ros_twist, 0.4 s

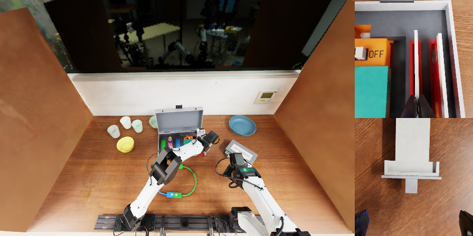R 201 -288 83, 28 -25 -93, -66 -75 1, 77. L 446 -107 61, 65 4 -75, 8 -100 1, 3. Camera -75 20 878, 68 2 -74, 1 -100 -2

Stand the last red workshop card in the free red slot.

right_twist: {linear: {x: 0.000, y: 0.000, z: 0.000}, angular: {x: 0.00, y: 0.00, z: 0.00}}
right_gripper: {position: 0.077}
left_twist: {linear: {x: -0.003, y: 0.002, z: -0.015}, angular: {x: -0.01, y: -0.07, z: 0.00}}
left_gripper: {position: 0.000}
